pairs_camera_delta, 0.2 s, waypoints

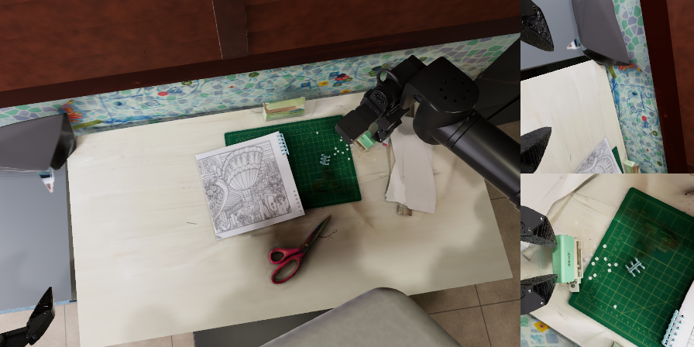R 252 -105 1018, 0 23 97, -63 -76 18, 36. L -415 188 774, 16 -63 76, 98 20 -3, 92. Camera 1022, 0 -23 -97

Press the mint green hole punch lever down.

R: position x=+0 y=+2 z=+5 rotation rx=-0.2 ry=+0.0 rz=-0.3
